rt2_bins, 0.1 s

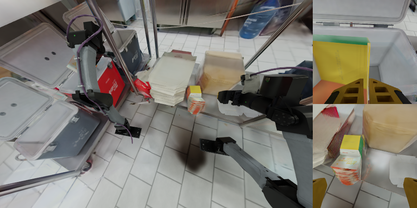R 229 -281 316, 75 13 -65, 17 -99 0, 92. L 306 530 409, 15 85 -51, 99 -11 10, 2. Camera -84 9 716, 45 17 -88, 18 -98 -10

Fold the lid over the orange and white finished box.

0 128 128 128 128 128 128 2 128 130 127 128 128 128 253
